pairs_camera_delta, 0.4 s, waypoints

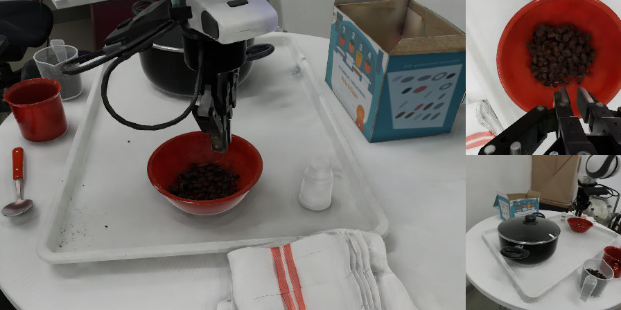R -15 -20 584, 3 80 60, 26 -58 77, 17. Camera 442, 0 -79 -62

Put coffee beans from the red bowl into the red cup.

position x=+0 y=+59 z=+46 rotation rx=+1.5 ry=-0.7 rz=+2.1 grip=+1
